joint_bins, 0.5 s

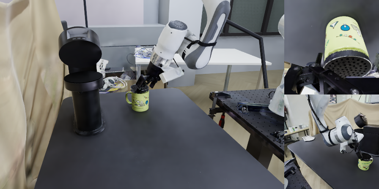R joints 7 33 -34 -131 -37 184 71, 554 -260 107, 30 -37 -88, 79 62 1, 84. Camera 719 602 460, -16 -90 -39, -98 17 0

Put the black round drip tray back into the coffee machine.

128 128 128 128 127 128 128 254
